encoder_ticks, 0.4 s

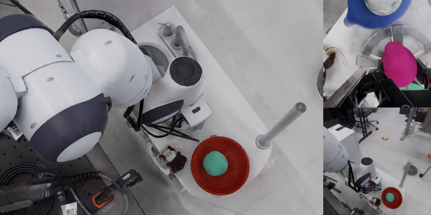R joints 3 81 -2 -86 7 168 41, 576 5 43, 0 0 -100, 71 71 0, 48. Camera 373 -220 1232, 13 21 -97, 85 -53 0
2083,2975,2024,1066,2128,3962,2511,48

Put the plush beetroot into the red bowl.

2075,2904,2020,998,2131,3951,2506,8
